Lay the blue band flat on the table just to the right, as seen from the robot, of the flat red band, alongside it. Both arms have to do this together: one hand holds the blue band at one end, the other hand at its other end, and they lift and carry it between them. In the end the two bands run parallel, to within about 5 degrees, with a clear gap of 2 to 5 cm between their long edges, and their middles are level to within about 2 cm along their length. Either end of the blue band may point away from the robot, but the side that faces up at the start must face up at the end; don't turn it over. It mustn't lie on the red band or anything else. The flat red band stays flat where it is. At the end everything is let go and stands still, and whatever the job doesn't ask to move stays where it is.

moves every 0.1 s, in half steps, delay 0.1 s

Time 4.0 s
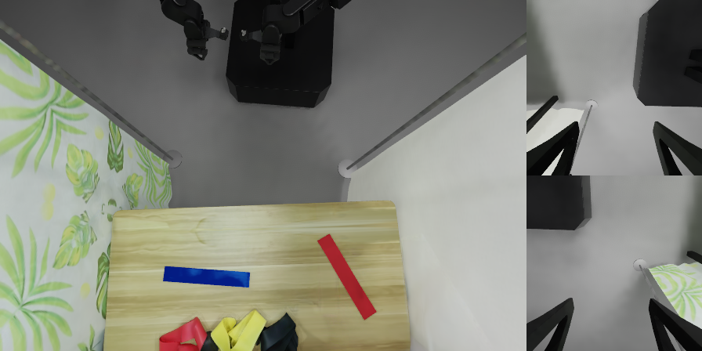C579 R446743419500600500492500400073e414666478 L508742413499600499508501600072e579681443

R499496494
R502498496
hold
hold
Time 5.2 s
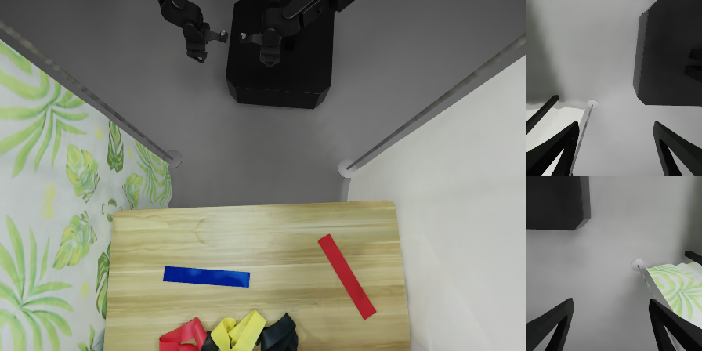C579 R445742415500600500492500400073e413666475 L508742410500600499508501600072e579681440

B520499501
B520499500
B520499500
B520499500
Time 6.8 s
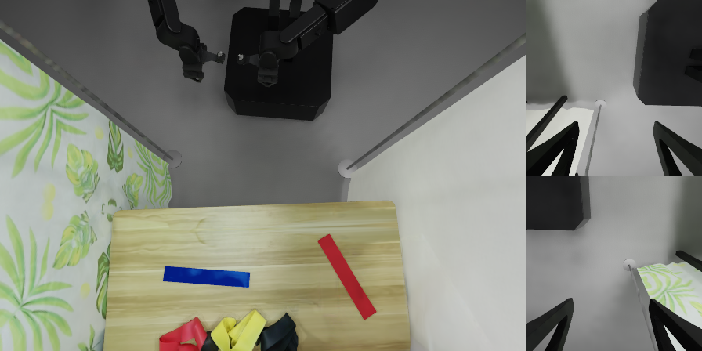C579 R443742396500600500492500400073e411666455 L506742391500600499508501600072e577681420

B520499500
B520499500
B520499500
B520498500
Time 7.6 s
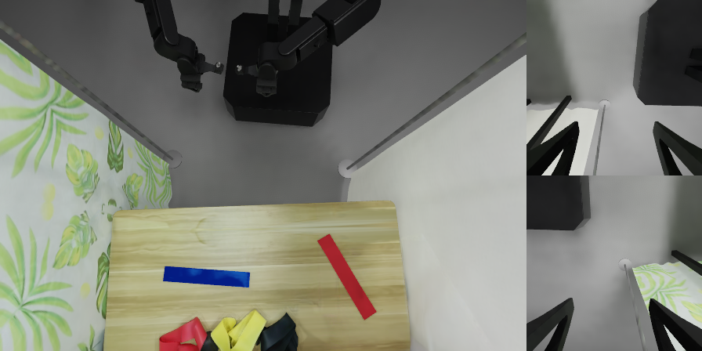C579 R442742386500600500492500400073e410666446 L505742381500600499508501600072e576681411

B520499500
B520499500
B520499500
B520499500
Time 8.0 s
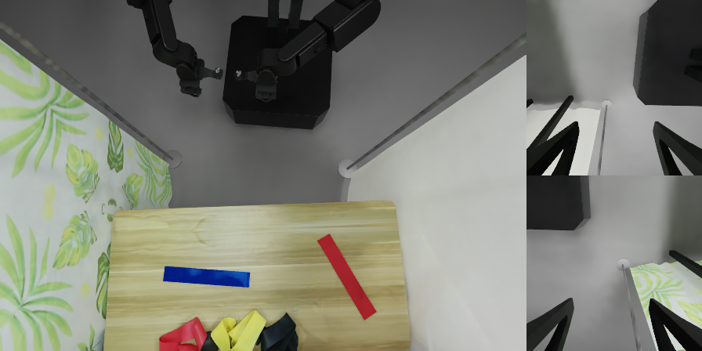C579 R442742382500600500492500400073e410666441 L504742377500600499508501600072e575681407

B520499500
B520498500
B520498500
B520498500
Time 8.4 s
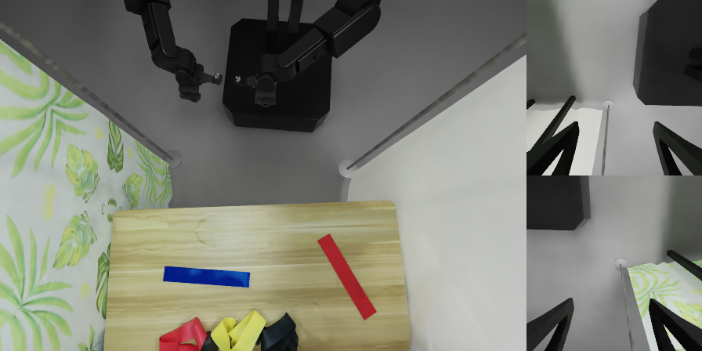C579 R441742377500600500492500400073e409666436 L504742372500600499508501600072e575681401

B520499500
B521499500
B521499500
B521499500
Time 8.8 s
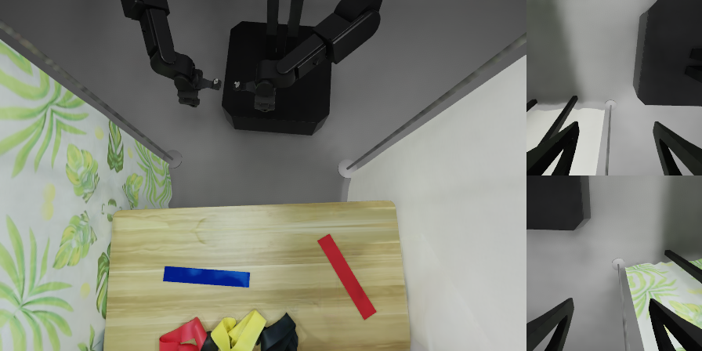C579 R440742373500600500492500400073e408666432 L503742367500600499508501600072e574681397

B520499500
B520499500
B520499500
B520498500
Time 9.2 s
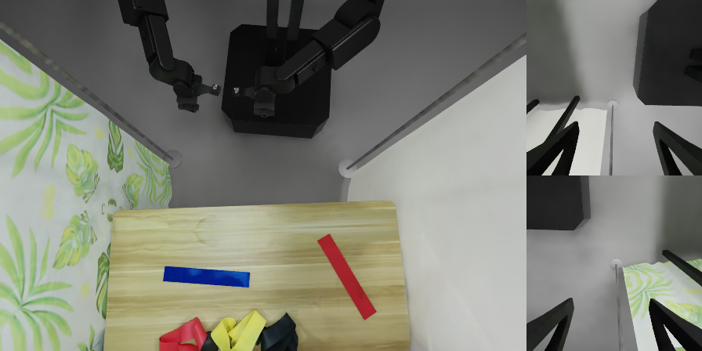C579 R440742367500600500492500400073e408666426 L502742362500600499508501600072e573681391

B520498500
B520498500
B520499500
B520499500
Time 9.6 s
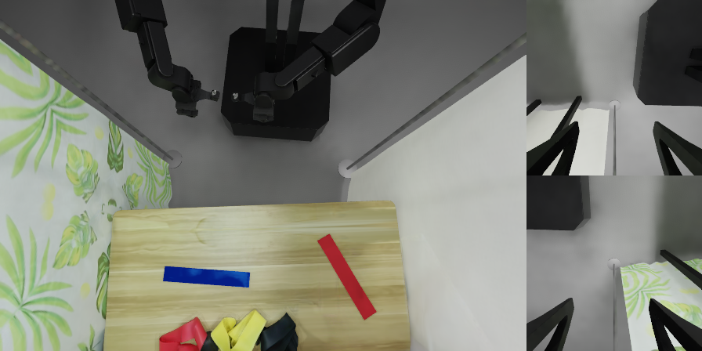C579 R439742363500600500492500400073e407666422 L502742358500600499508501600072e573681387

B520499500
B520499500
B521499500
B521499500
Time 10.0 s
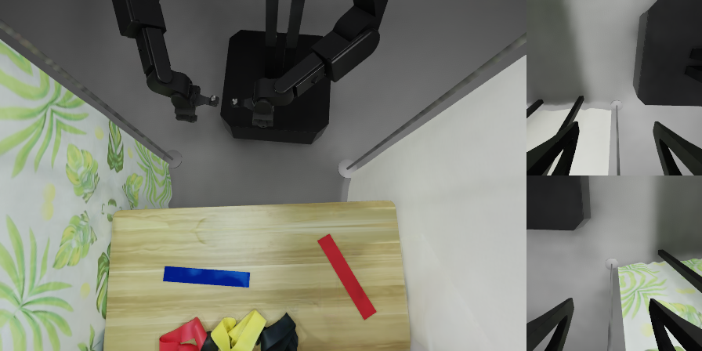C579 R439742357500600500492500400073e407666417 L501742352500600499508501600072e572681382

B521499500
B520498500
B520498500
B520498500
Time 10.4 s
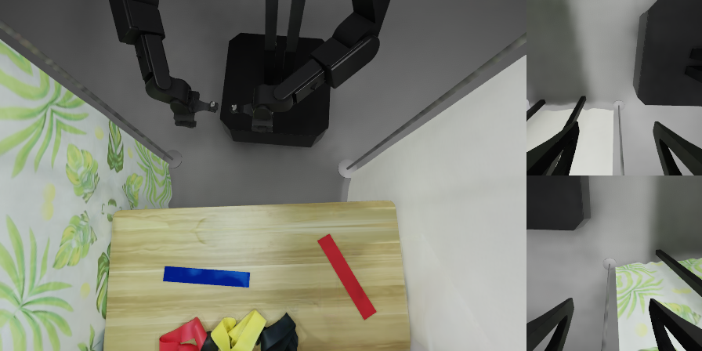C579 R438742352500600500492500400073e406666412 L501742347500600499508501600072e572681377

B520499500
B520499500
B520499500
B520499500
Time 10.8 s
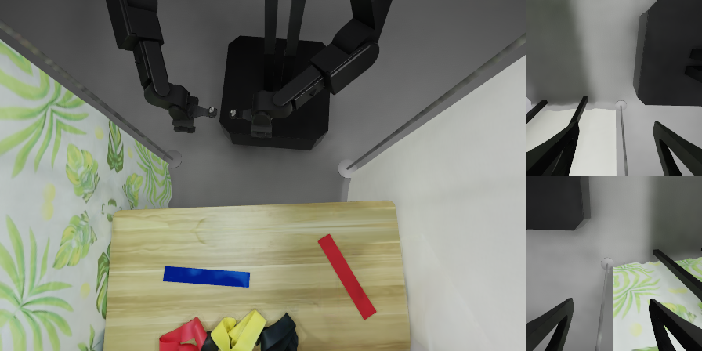C579 R437742348500600500492500400073e405666407 L500742343500600499508501600072e571681372

B520499500
B520499500
B520499500
B520498500
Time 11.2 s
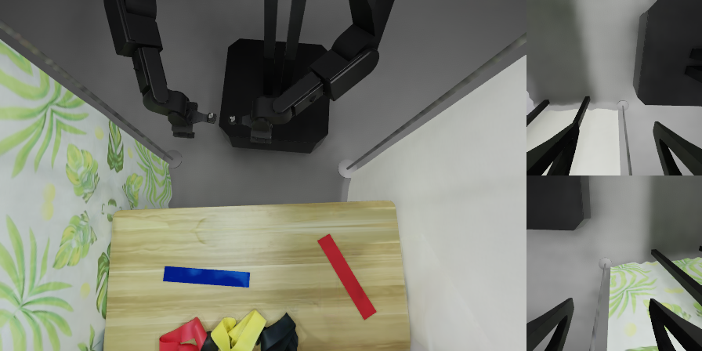C579 R437742343500600500492500400073e405666402 L499742338500600499508501600072e571681367

B521498500
B521498500
B521499500
B520499500
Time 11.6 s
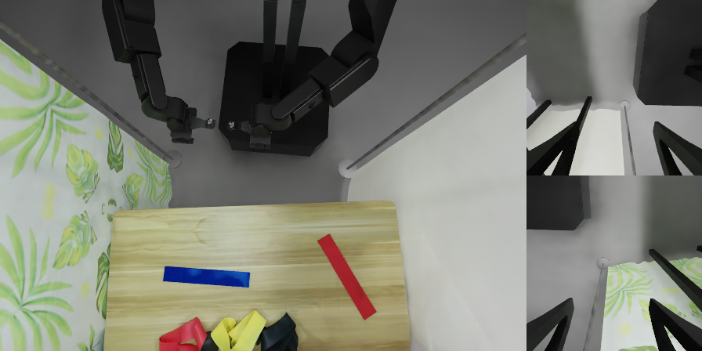C579 R436742338500600500492500400073e404666397 L499742333500600499508501600072e570681362

B520499500
B520499500
B520499500
B520499500
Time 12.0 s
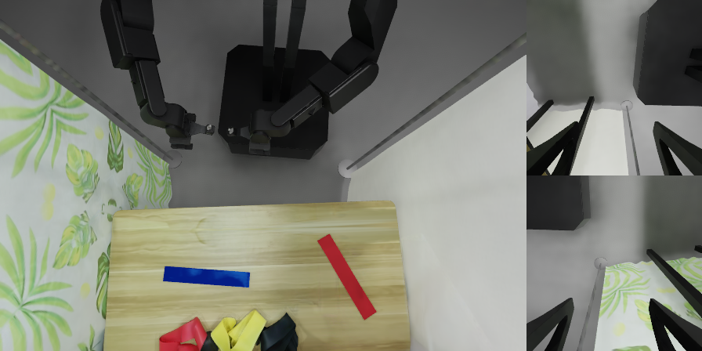C579 R436742334500600500492500400073e404666393 L498742329500600499508501600072e569681358

B520498500
B520498500
B520498500
B520499500
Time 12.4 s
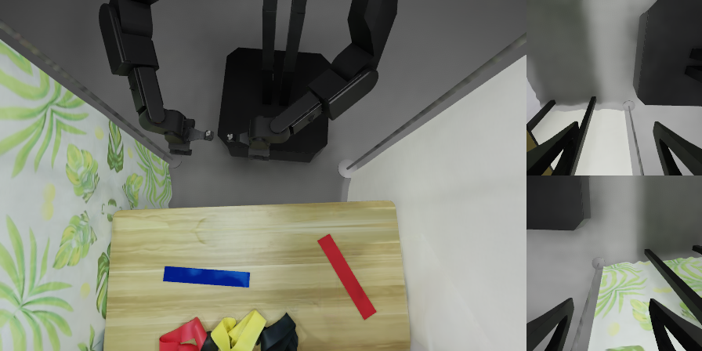C579 R435742328500600500492500400073e403666388 L498742323500600499508501600072e569681353

B521499500
B521499500
B521499500
B520499500
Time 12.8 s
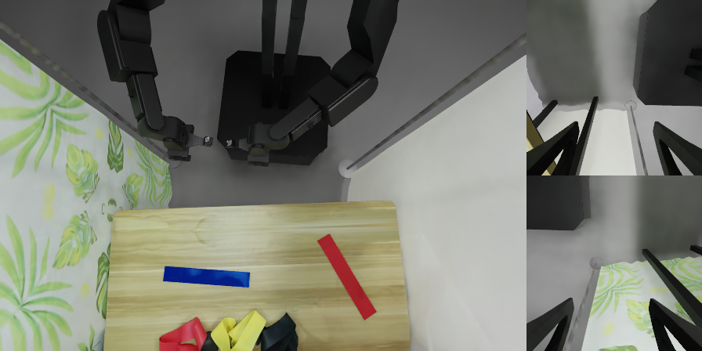C579 R435742323500600500492500400073e403666383 L497742318500600499508501600072e568681348

B520499500
B520499500
B520498500
B520498500
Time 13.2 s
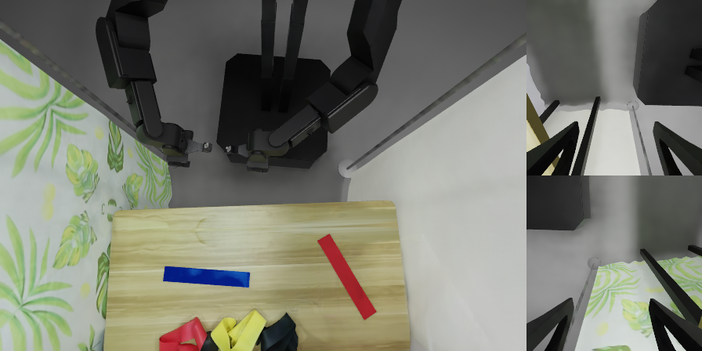C579 R434742319500600500492500400073e402666378 L497742314500600499508501600072e568681343

B520498500
B520499500
B520499500
B520499500
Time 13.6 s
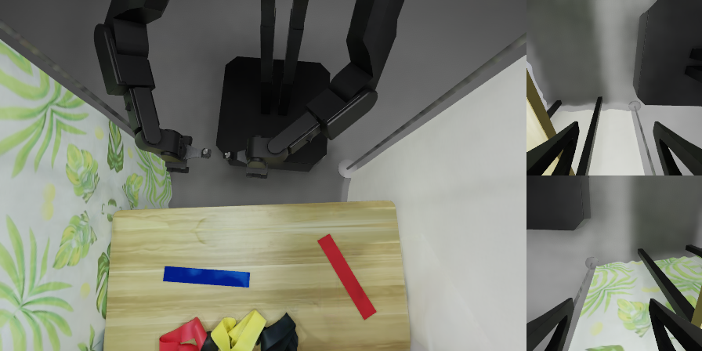C579 R433742314500600500492500400073e401666374 L496742309500600499508501600072e567681339

B520499500
B521499500
B521499500
B521498500
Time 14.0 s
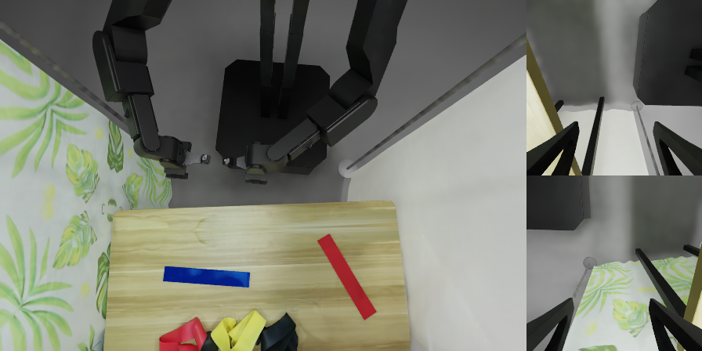C579 R433742309500600500492500400073e401666368 L495742304500600499508501600072e566681333

B520498500
B520498500
B520499500
B520499500
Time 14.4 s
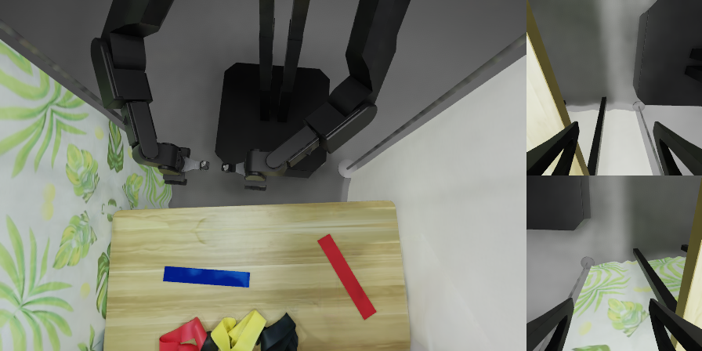C579 R432742304500600500492500400073e400666364 L495742299500600499508501600072e566681329

B520499500
B520499500
B520499500
B520499500
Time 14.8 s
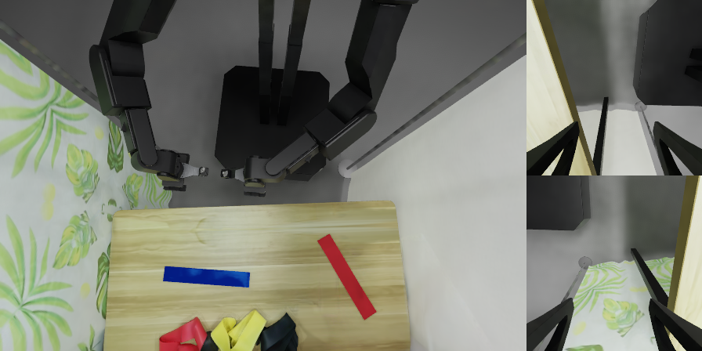C579 R432742299500600500492500400073e400666359 L494742294500600499508501600072e565681324

B520499500
B520498500
B520498500
B521498500
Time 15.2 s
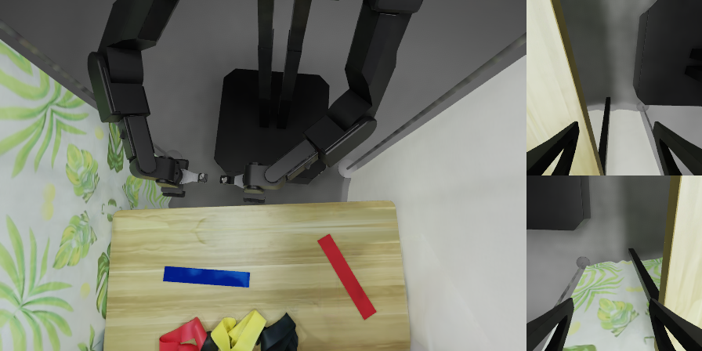C579 R431742295500600500492500400073e399666354 L494742289500600499508501600072e565681319

B521499500
B521499500
B520499500
B520499500
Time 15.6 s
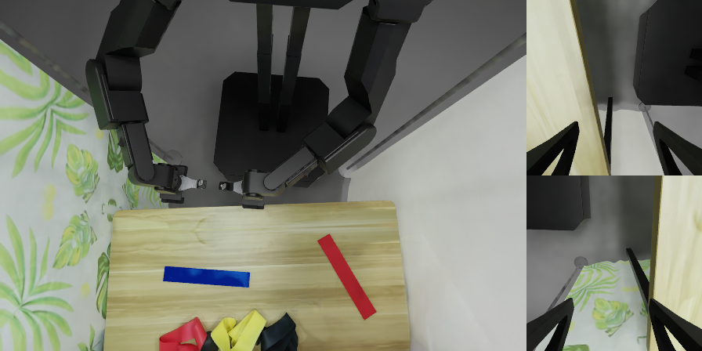C579 R431742290500600500492500400073e399666349 L493742284500600499508501600072e564681314

B520499500
B520499500
B520498500
B520498500
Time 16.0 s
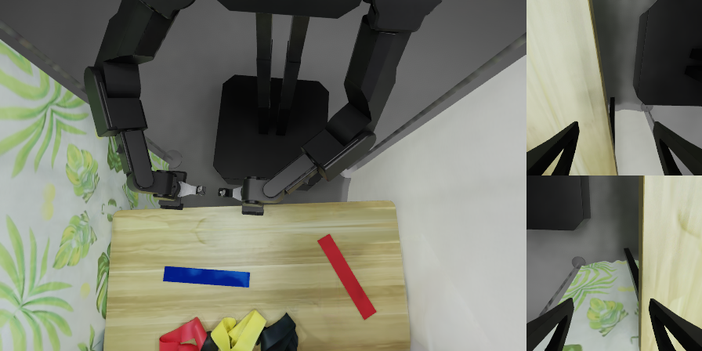C579 R430742285500600500492500400073e398666344 L493742280500600499508501600072e564681309

B520498500
B520499500
B520499500
B520499500
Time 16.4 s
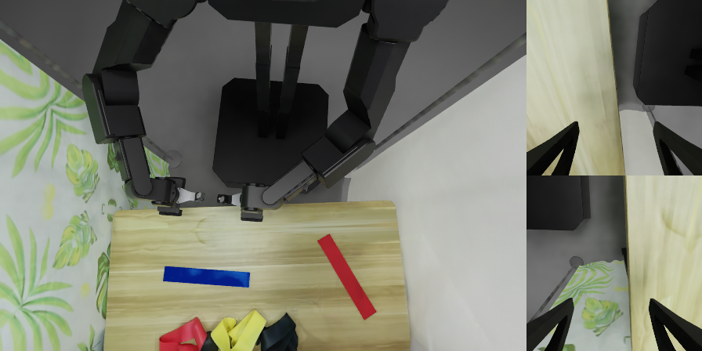C579 R429742280500600500492500400073e397666339 L492742275500600499508501600072e563681304

B521499500
B521499500
B521499500
B520499500
